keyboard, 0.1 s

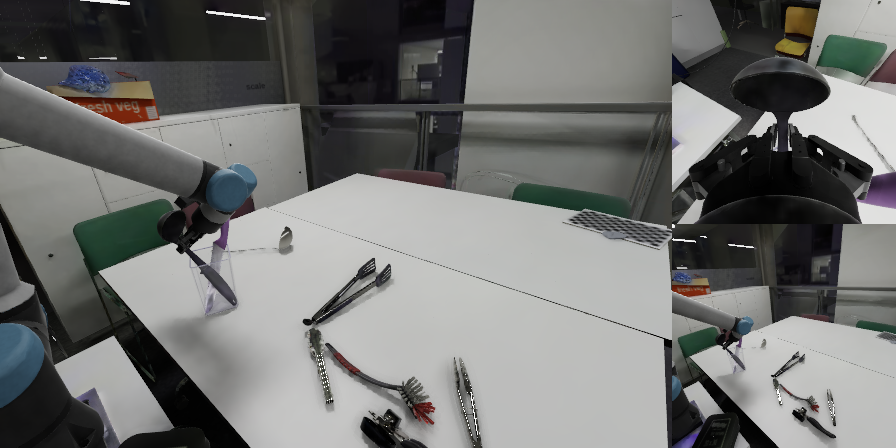R -439 390 772, -72 67 17, 23 0 97, 18. Camera 587, -3 41 91, 100 6 0

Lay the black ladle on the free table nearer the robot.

> a3 r18 x18
